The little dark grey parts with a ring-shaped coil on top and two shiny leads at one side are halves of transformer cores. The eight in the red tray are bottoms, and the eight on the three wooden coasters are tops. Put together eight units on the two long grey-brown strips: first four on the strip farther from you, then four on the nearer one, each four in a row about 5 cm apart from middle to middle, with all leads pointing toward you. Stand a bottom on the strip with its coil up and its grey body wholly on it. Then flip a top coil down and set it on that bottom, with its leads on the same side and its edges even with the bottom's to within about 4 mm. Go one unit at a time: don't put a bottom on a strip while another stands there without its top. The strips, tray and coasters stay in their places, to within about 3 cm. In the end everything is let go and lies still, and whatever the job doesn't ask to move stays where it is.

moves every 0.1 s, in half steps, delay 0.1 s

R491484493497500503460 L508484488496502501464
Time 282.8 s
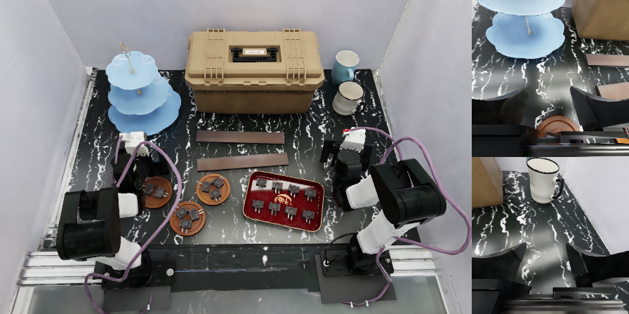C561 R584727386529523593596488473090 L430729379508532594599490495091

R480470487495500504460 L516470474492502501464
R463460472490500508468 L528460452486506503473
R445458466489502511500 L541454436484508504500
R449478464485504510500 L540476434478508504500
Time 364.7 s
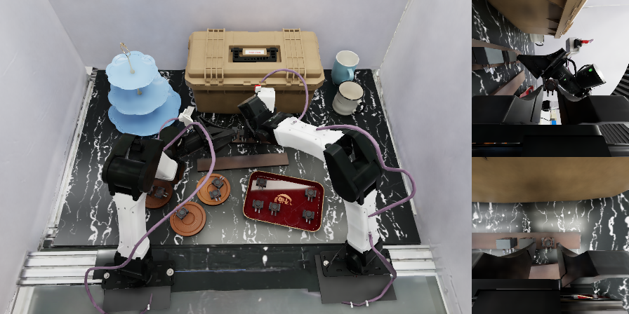C561 R514723402501568573600503497047 L498709386584496553495400500030

R497440497506500530512
R490444497505500545512
R486450493505500556509
R478454494508500563500
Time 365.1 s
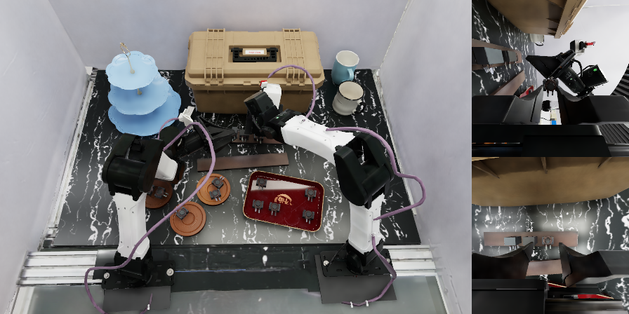C561 R516718401494568573599514495058 L498709386584496553495400500030

R468454496510498567500
R464452495511498569500
R461446499511498571500
R461440499512498573500
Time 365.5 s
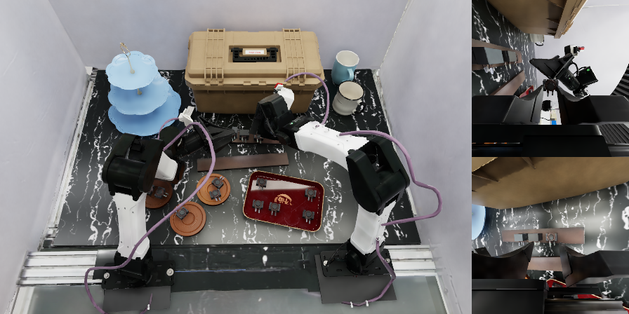C561 R516717399479565573592538493058 L498709386584496553495400500030

R461438499514498572500
R461436499515498574500
R461434500515498574500
R463432500515498574500
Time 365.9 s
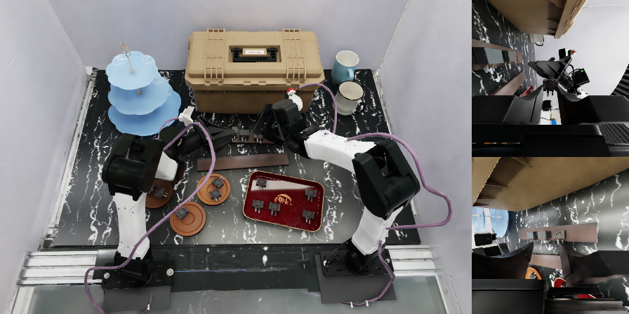C561 R515715397464556574578562491058 L498709386584496553495400500030

R465428499516498573500
R464424497516496573500
R466422496519496574500
R469420497519496574500
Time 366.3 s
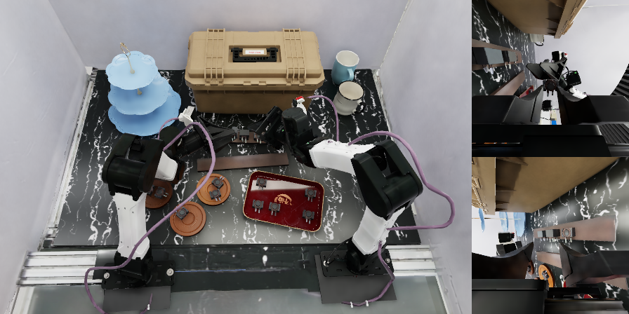C561 R513713397452544576558581490058 L498709386584496553495400500030

R471426497518496572500
R472436494516496571500
R475448493513496570500
R478452489513496570500
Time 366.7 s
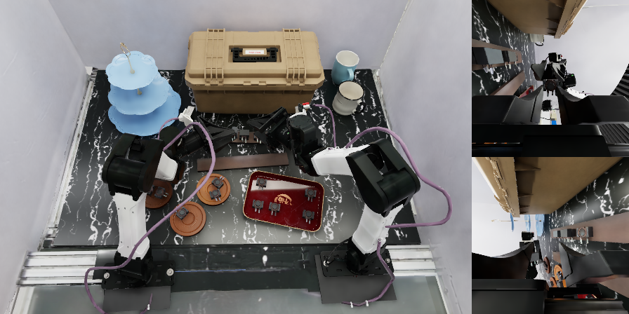C561 R512709396443525578532594492058 L498709386584496553495400500030

R480448489514496561500
R478444489515496552500
R475444486516496539500
R472450483515496526500
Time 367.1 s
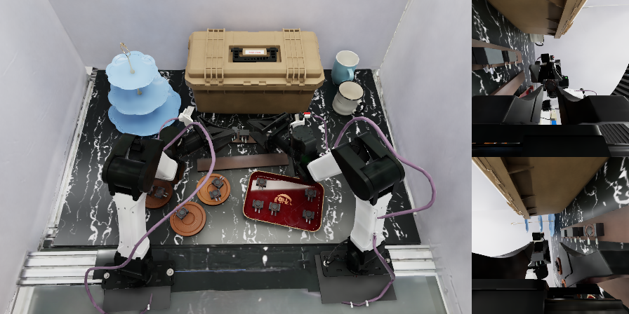C561 R512707397441511580510599493058 L498709386584496553495400500031

R470464478511494517500
R470474480509494511500
R470482480507496508500
R470486480507496506500
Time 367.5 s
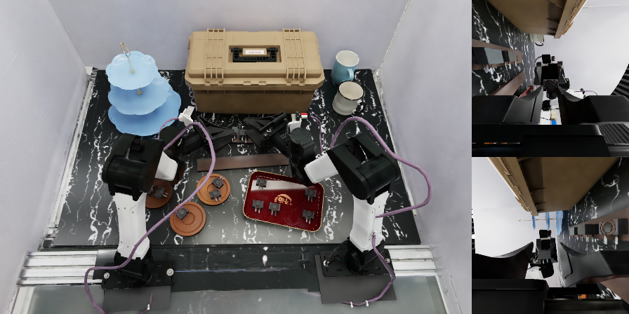C561 R508705394439506579505600496058 L498709386584496553495400500031

R473486481507496506500
R475484482507496506500
R479484485507498506500
R477484486507498506500
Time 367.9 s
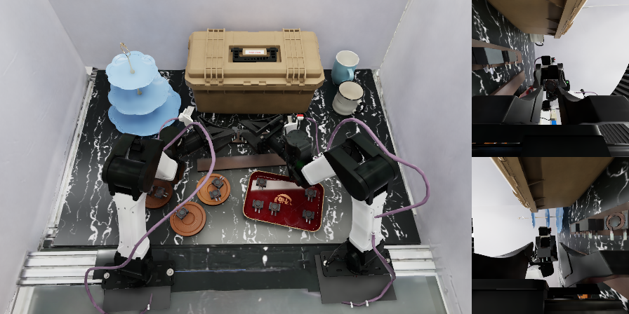C561 R506705393438506578505600496058 L498709386584496553495400500031

R479484485507498506500
R480484487507496506500
R480484487507496506500
R481484486507496506500
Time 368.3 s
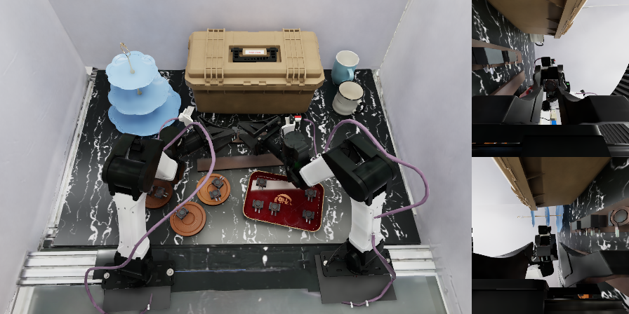C561 R504705391437507578506600496058 L498709386584496553495400500031

R482484488507498506500
R486482491507498506500
R489482494507498506500
R491482495507498506500
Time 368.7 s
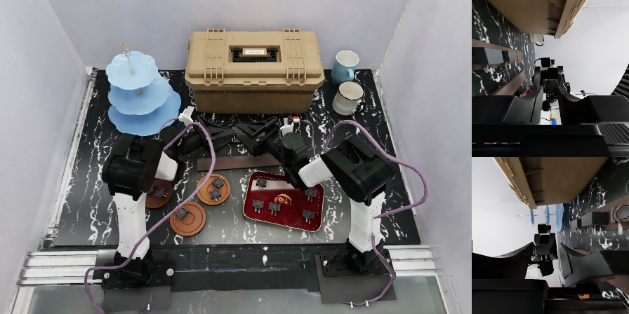C561 R503705390437507577506600496058 L498709386584496553495400500031

R491482495507498506500
R491484495504498505500
R492488497
R495492498
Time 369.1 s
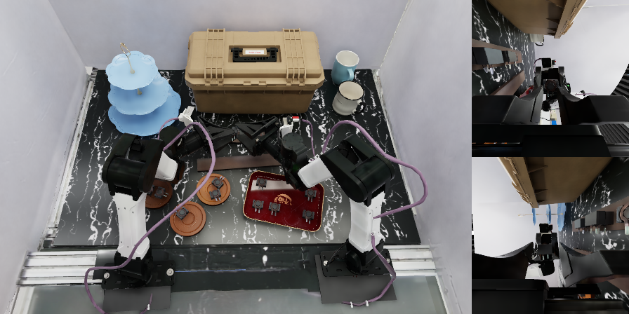C561 R502704390436504577504600498058 L498709386584496553495400500031

R498494501
R501494502
R501496502
R501496502
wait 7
R500500500500500500462
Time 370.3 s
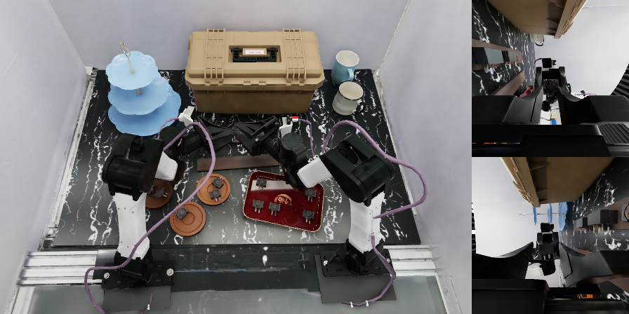C561 R501703390436503577503600498058 L498709386584496553495400500031

R500500500500500500462
R500500500500500500471
R500500500500500500491
R500500500500500500491
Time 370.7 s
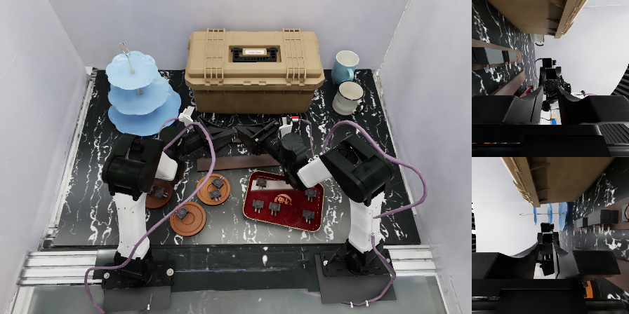C561 R501703390436503577503600498030 L498709386584496553496400500031

R500500500500500500491
L500500500500500500520
L500500500500500500520
L500500500500500500517
hold
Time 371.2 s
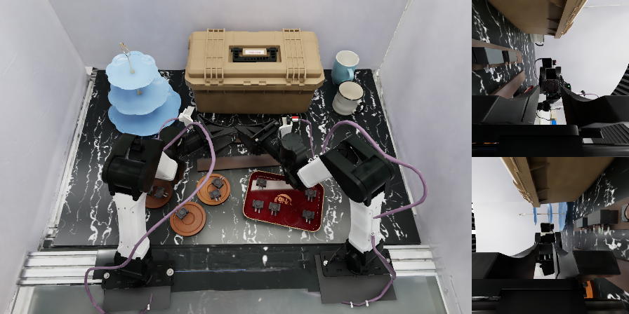C561 R501703390436503577503600498030 L498709386584496553496400500049

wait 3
R508500503 L495500498
R515498505 L490500496
R523498508 L483500494
R527498509 L478502489
R529498508500498494490 L470502484495496504500
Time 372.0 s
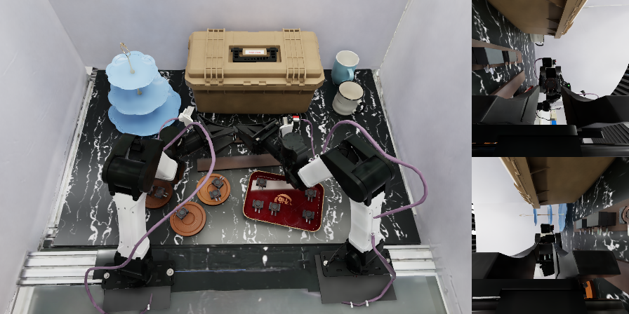C561 R503703391437503578503600498030 L497709386584496554496400500049

R525498503500496485490 L466504479493492509500
R519500499499494470490 L459506469487486520500
R516502498500494457490 L456502466482480531500
R515510500498494447490 L448506463478474537506
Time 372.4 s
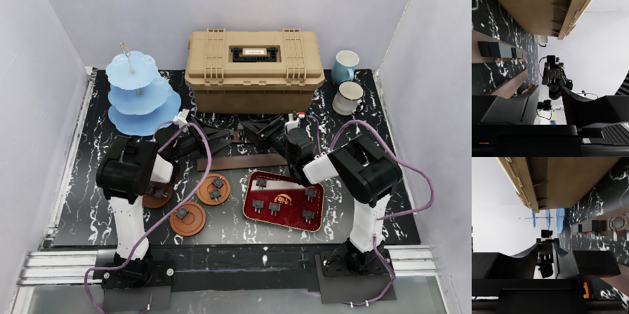C561 R507702393438509578511599497030 L493709383582503557501400504049

R515520505497494439490 L442522463471470542506
R517532504494494436490 L438546463464468545500
R520544503490494433490 L434564460458466547500
R524548501489496431490 L433572456456466546500
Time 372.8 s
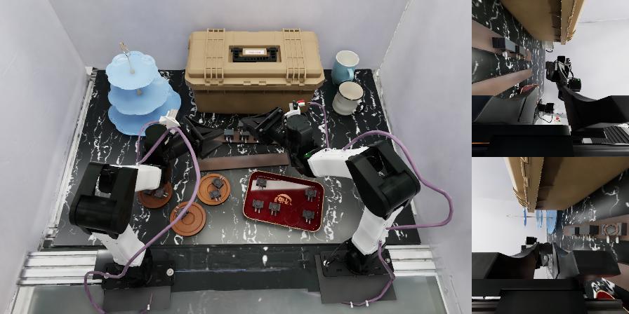C561 R506700394440524576534594498030 L486704379572520567517402511054

R529548503489498431490 L430574450454466546500
R531544503492498432490 L429574447454466546500
R534542504492498432490 L426574446455466548500
R532538500494498431490 L426568446457466548500
